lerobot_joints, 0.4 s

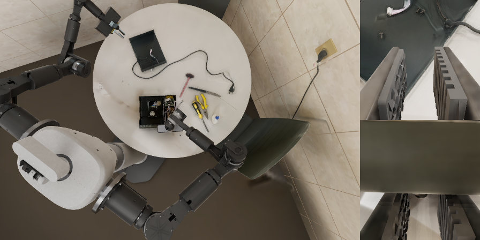R joints -17 75 -15 -95 71 73 46, 343 -192 12, -1 0 -100, 64 -77 0, 15. L joints -131 -89 78 -71 -41 111 80, 629 368 139, 5 -71 -71, -100 -7 -1, 15. Camera 298 -293 1338, 10 7 -99, 58 -81 0
{"right_j1.pos": -17.1, "right_j2.pos": 75.2, "right_j3.pos": -15.3, "right_j4.pos": -95.3, "right_j5.pos": 71.2, "right_j6.pos": 72.8, "right_j7.pos": 45.6, "right_grip.pos": 19, "left_j1.pos": -130.9, "left_j2.pos": -88.8, "left_j3.pos": 77.7, "left_j4.pos": -71.5, "left_j5.pos": -41.0, "left_j6.pos": 110.9, "left_j7.pos": 80.1, "left_grip.pos": 19}

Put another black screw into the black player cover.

{"right_j1.pos": -17.2, "right_j2.pos": 75.2, "right_j3.pos": -15.3, "right_j4.pos": -95.3, "right_j5.pos": 71.1, "right_j6.pos": 72.9, "right_j7.pos": 45.6, "right_grip.pos": 0, "left_j1.pos": -130.9, "left_j2.pos": -88.8, "left_j3.pos": 77.7, "left_j4.pos": -71.5, "left_j5.pos": -41.0, "left_j6.pos": 110.9, "left_j7.pos": 80.1, "left_grip.pos": 19}
